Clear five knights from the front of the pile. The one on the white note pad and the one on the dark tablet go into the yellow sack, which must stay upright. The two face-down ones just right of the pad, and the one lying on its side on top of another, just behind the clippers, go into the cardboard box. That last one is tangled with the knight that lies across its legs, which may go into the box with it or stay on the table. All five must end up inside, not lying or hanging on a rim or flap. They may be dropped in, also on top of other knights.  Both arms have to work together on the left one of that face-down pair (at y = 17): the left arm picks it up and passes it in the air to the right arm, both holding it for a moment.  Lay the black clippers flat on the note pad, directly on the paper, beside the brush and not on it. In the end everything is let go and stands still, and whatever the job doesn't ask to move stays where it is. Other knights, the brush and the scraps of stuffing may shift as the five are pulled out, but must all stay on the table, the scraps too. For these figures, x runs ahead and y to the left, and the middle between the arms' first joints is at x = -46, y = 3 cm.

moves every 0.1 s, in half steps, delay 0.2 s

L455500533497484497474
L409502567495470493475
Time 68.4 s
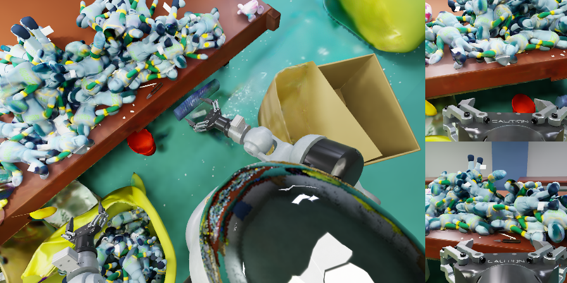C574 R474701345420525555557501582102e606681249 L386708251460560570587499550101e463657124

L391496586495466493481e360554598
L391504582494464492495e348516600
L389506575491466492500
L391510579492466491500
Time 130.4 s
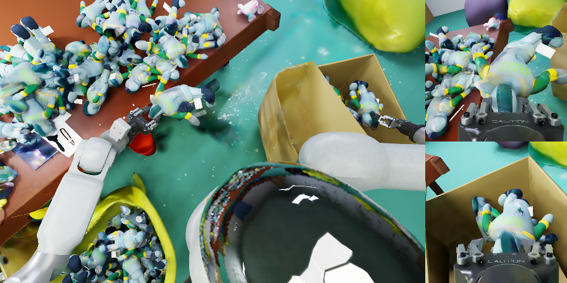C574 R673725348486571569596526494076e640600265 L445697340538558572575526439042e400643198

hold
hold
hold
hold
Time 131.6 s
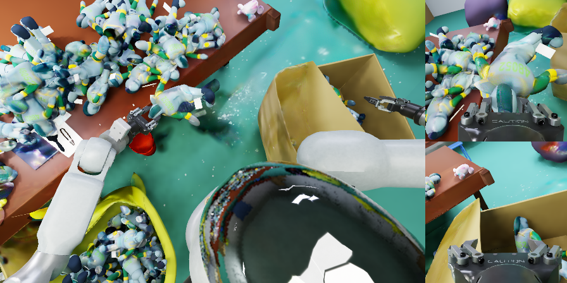C574 R646700360461561569592530526088e637587267 L445697340538558572575526439042e400643198

R353498556512472507500
R352498554512472507500
R350498547512472507500
R349498542512470507500
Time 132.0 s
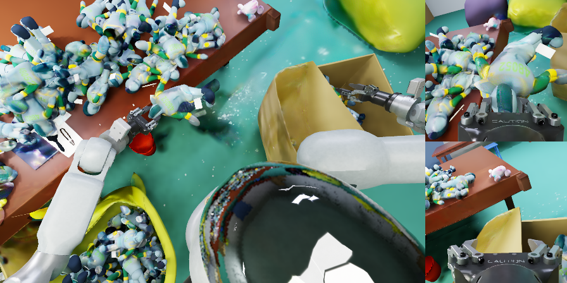C574 R617700371445554564583531546088e637589274 L445697340538558572575526439042e400643198

R347494535513462500500
R348494533515454494500
R348492528516446490500
R350492522516444487500
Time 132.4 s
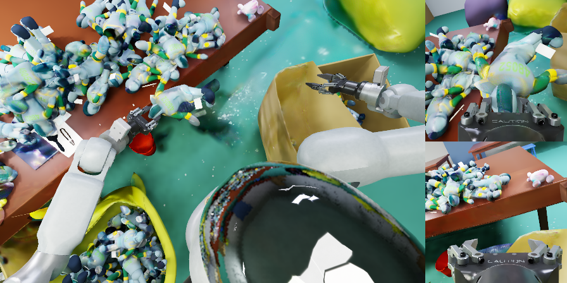C574 R591700378431549554570527566088e637592284 L445697340538558572575526439042e400643198

R351490517516444487500
R351490512516444487500
R350486509517444486500
R350484506517444486500e467524584
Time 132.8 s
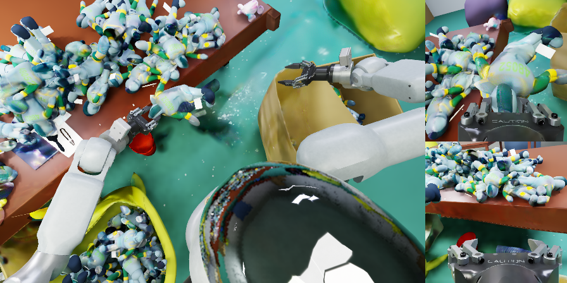C574 R561700381419552528540513591088e634596300 L445697340538558572575526439042e400643198

R353472496516442487500e465526580
R356466483517440486500
R365452475524452481500
R364440464528462479500
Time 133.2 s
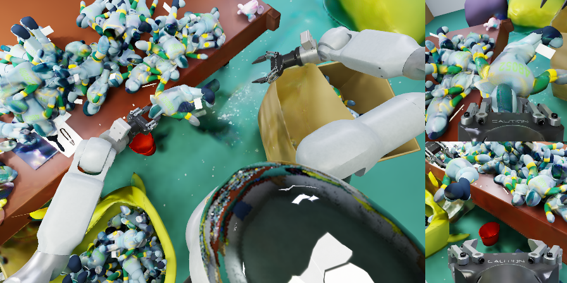C574 R528696380421561496495499600088e628602317 L445697340538558572575526439042e400643198

R368422443529464480500
R374416430531464481500
R378424425532462480500
R376434421532460477500
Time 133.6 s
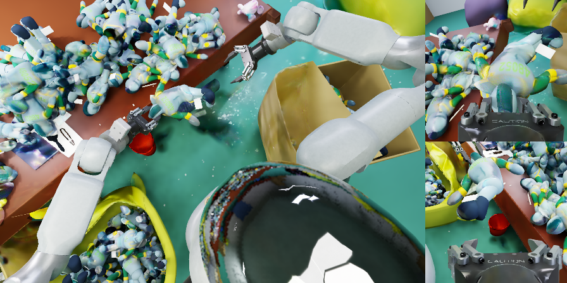C574 R504684371435576492469483593088e621609327 L445697340538558572575526439042e400643198

R384470430521472487500
R394500444512484495500
R419540460505494497500
R425552465
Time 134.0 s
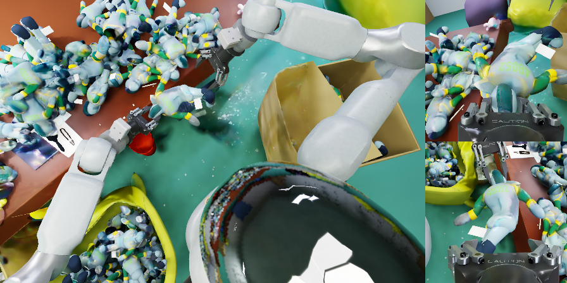C574 R482679358447584493449474582088e609617339 L445697340538558572575526439042e400643198

R464540481e470532517
R491514492e491522505
hold
hold
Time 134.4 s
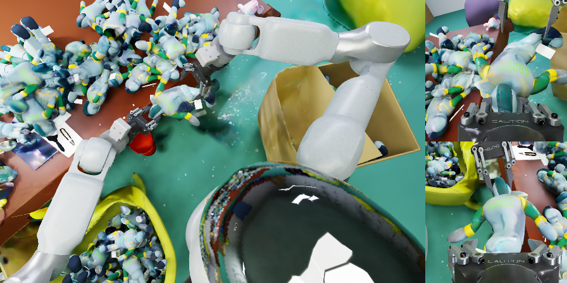C574 R472685354446584493448474581088e601623345 L445697340538558572575526439042e400643198

hold
hold
R484522507502500501500
R467546515503498505500
R459560505
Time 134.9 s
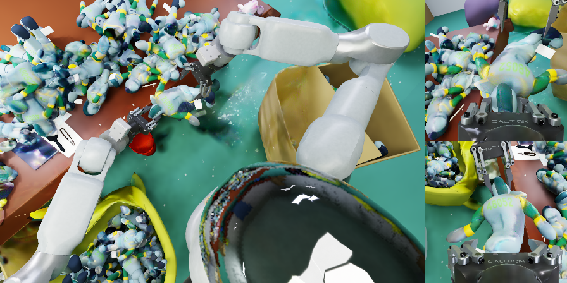C574 R471686355446584494448473581088e600625345 L445697340538558572575526439042e400643198

R464562499
R468548495
R477538497
R487520500
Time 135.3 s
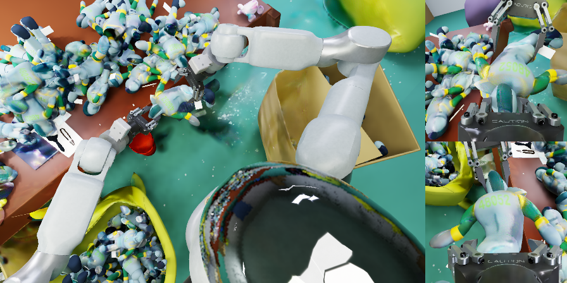C574 R464696355444583494448471580088e595628347 L445697340538558572575526439042e400643198

R496508499
hold
hold
R498500499500500500460
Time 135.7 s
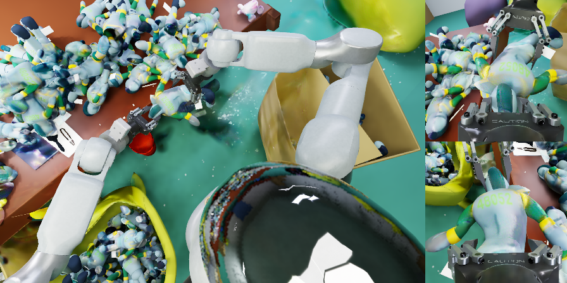C574 R462700355445583494448471580088e593631348 L445697340538558572575526439042e400643198

R498500499500500500460
R500500500500500500460
R499498502502500501466 L505502497
R499498502500500500466 L504502498
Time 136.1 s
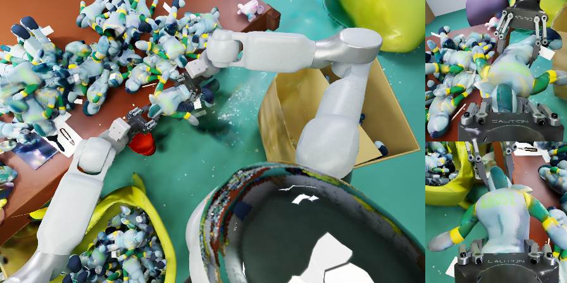C574 R462700355445583493448472580065e593631348 L444697341538558573575527440042e400643198

R499498502500500500466 L504502498
L504502498
L504500498
L504500498
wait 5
L503502500500500500533
L503502500500500500533
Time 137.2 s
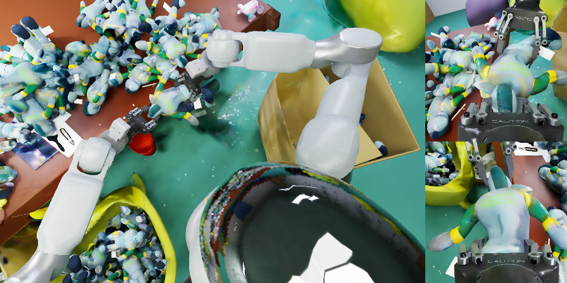C574 R462700355445583493448472580065e593631348 L444697340538558573575527440042e400643198

L500500500500500500527
L490498502502498501510
L489498504
L489500504
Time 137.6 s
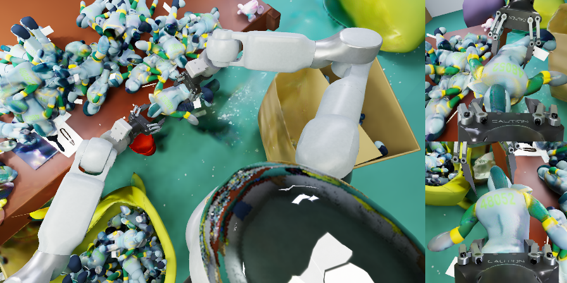C574 R462700355445583494448471580065e593631348 L446697340540557572574526438074e400643198

L493500502
L494500501
R533498522 L483482476
R567496545 L471466453
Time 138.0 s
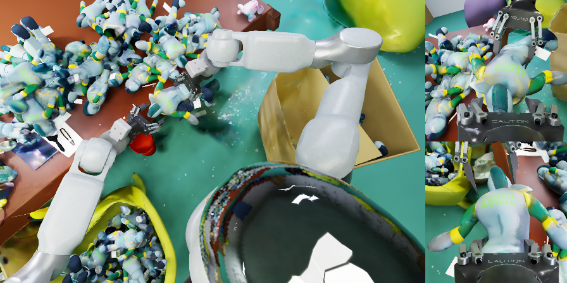C574 R462700355445583494448471580065e595629348 L445697340539557572575526439074e399642195

R593496566501506498490 L460458439
R594494562501510498490 L462460435
R613494567502524501490 L455468432
R629494573500536503490 L453470431
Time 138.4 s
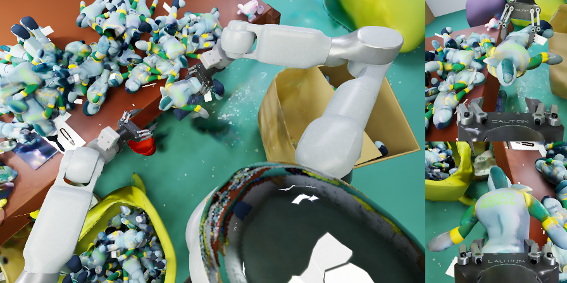C574 R475699364444583494449471581065e603624343 L439692331538558572575527439074e399639187

R643496571500540500490 L449472430e516484427
R638496565500538500490 L449472433e519486430
R640496566502538501490 L472484462
R640496566502540501490 L493494489
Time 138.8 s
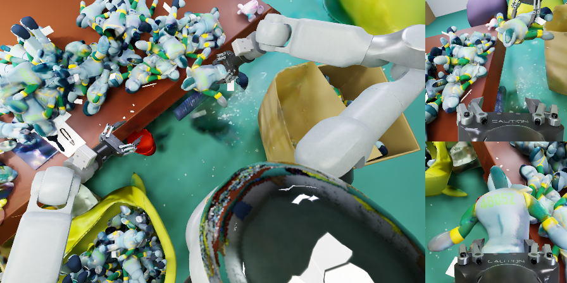C574 R503696380443581511474470592065e619608329 L427685315538557572575527439074e401634172

R647496561499540502490e525414435 L508500499
R648496557500540503490e515416440 L507500498
R657500551501542498490 L507500498
R654500539500544500490 L504500498
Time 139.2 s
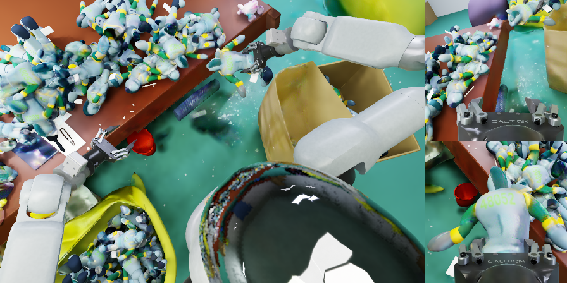C574 R527695391445580525498469595065e626595316 L425685313538557573575527440074e402633169

R656498527500542500490
R658496519500538500490
R658498506498536499490e499450448
R659498499498534496490e494452454
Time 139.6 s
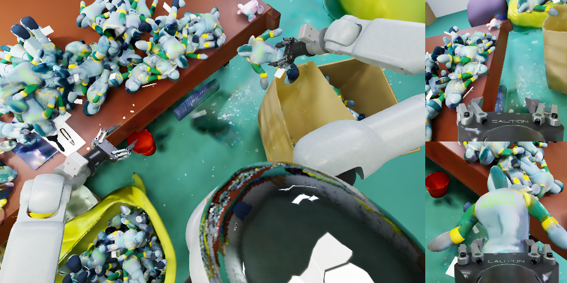C574 R562694399455579541529470591065e629582303 L426684313538557573575527439074e402633169

R660502484497532495490
R660500476498532496490
R656502465498532496490
R654500461498532499490
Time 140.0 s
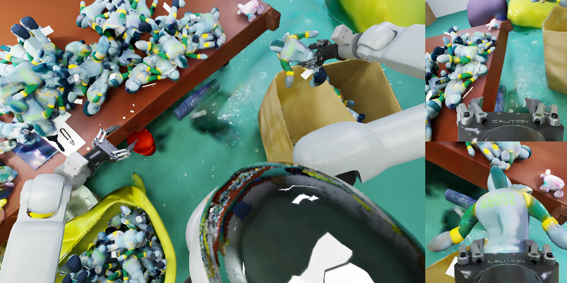C574 R589694397465580548547470583065e629575294 L426684313538557572575527439074e402633169

R652500457498532499490
R655500456498532496490e493478471
R652500457498530496490e492482478
R655502454498530496490
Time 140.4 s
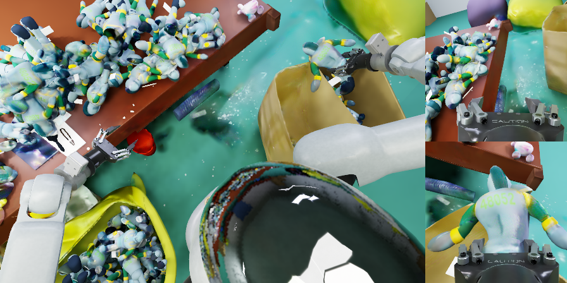C574 R623694388479581554566471569065e628571284 L426684313538557572575527439074e402633169

R656506452497532497490
R653510452497534497490
R640534452498534496490
R627554446498534496490
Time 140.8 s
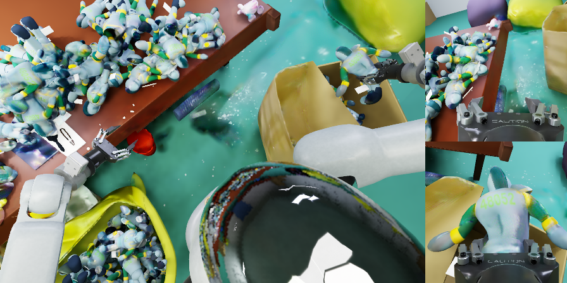C574 R652696379492583556579471554065e629571281 L426685313538557572575527439074e402633169

R594578448497532497490
R575590453497530497490
R552602455498526499490
R542608455498524499490e521560525
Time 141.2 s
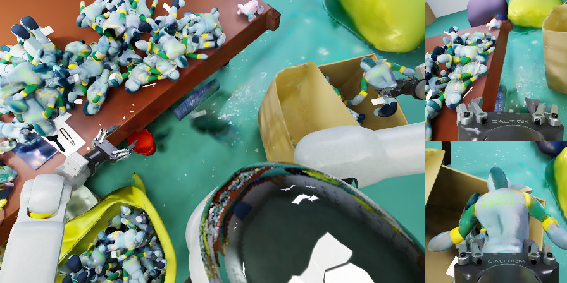C574 R672707370506583555588469537065e632577280 L426685313538557572575527439074e402633169

R520566472497514500490e510534519
R505522491
R506498499
hold
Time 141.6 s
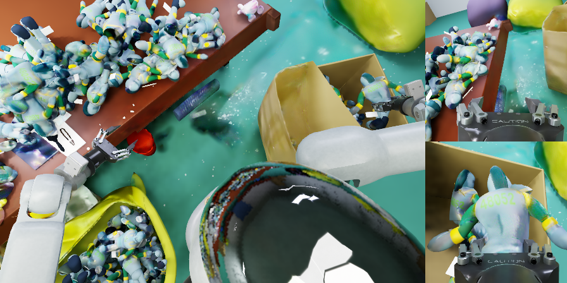C574 R678723364513584552592470526065e636586284 L426685313538557572575527439074e402633169

hold
hold
R503498500500500500537
R502498501500500500537
R500500500500500500532
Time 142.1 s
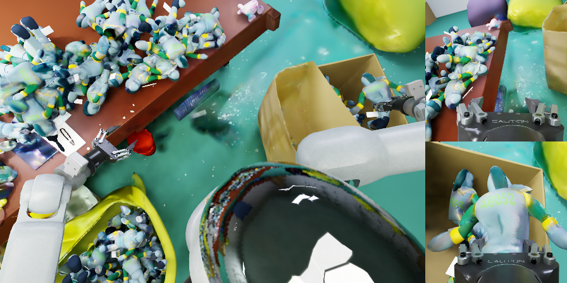C574 R679723363513584552592470526068e636586284 L426685313538557572575527439074e402633169

R498500499500500500513
hold
hold
hold
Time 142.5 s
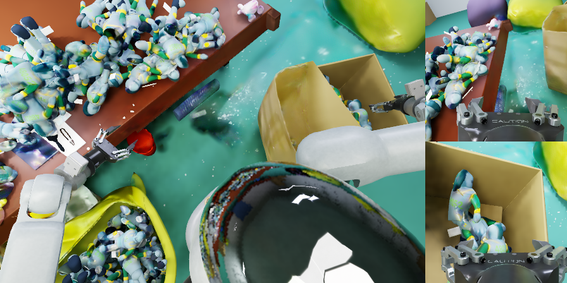C574 R679723364513584552592469525100e636586284 L426685313538557572575527439074e402633169

hold
R499464489494500501500
R498428477490500500500
R502406473488502498500
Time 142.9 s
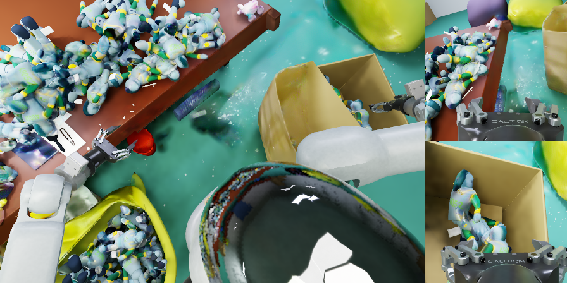C574 R678721363513585551592471526100e634583282 L426685313538557572575527439074e402633169

R495410475487500500500
R493410476486500501500
R496408476487500500500
R499444486493500499500
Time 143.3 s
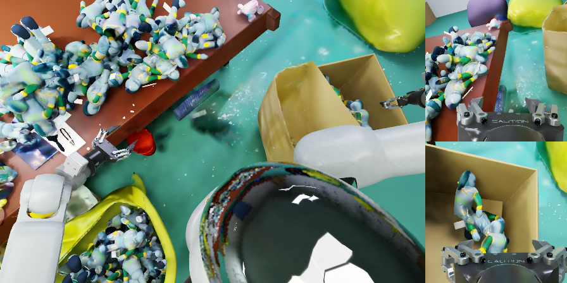C574 R678705358513589544592472528100e629571279 L426685313538557572575527439074e402633169

R498482496
R493502499
hold
hold
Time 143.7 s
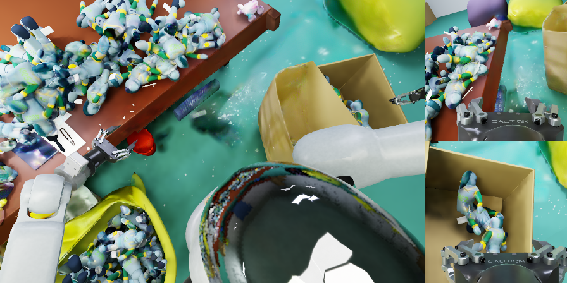C574 R678695355514591540592473529100e625564278 L426685313538557572575527439074e402633169

hold
hold
hold
hold
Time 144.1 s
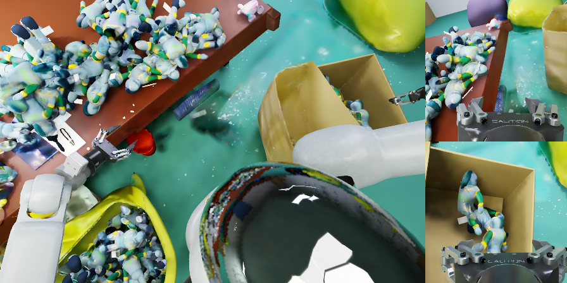C574 R678696355514591540592474529100e625564278 L426685313538557572575527439074e402633169

hold
hold
hold
hold
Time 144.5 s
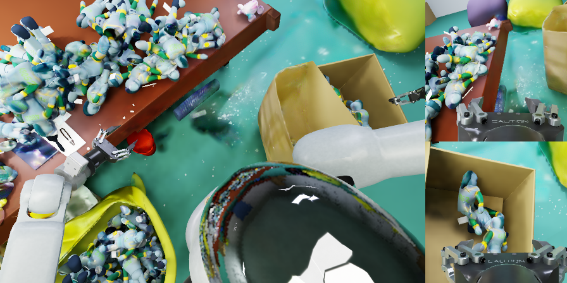C574 R678696355514591540592474529100e625564278 L426685313538557572575527439074e402633169

hold
hold
hold
hold
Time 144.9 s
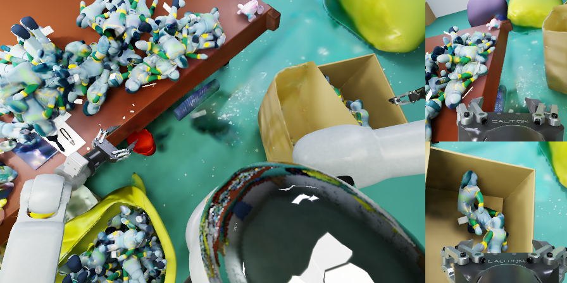C574 R678696355514591540592474529100e625564278 L426685313538557572575527439074e402633169

done
